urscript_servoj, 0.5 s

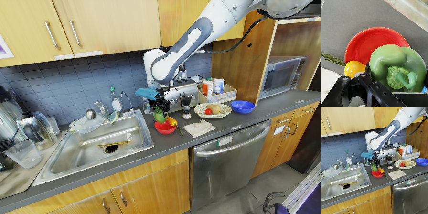R joints 12 41 18 -90 -18 129 106, 634 311 113, 3 -2 -100, 94 35 2, 73. Camera 77 559 451, 82 -38 -43, -46 -88 -12
servoj([0.2096, 0.7086, 0.3088, -1.5707, -0.3193, 2.2570, 1.8498])
rq_move(40)

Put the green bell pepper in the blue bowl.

servoj([0.0803, 0.4632, 0.3473, -1.7999, -0.2279, 2.2351, 1.7823])
rq_move(157)
